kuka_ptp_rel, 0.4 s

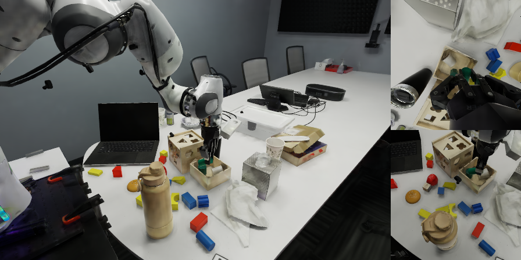R joints -36 56 29 -94 -40 139 -99, 651 -110 117, -1 0 -100, -93 -37 1, 28. Camera 124 -655 630, 57 69 -44, 76 -64 -1

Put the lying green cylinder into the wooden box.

PTP_REL {A1 0.70, A2 2.67, A3 -0.85, A4 1.67, A5 -1.47, A6 1.07, A7 0.85}
GRIP(0.0)
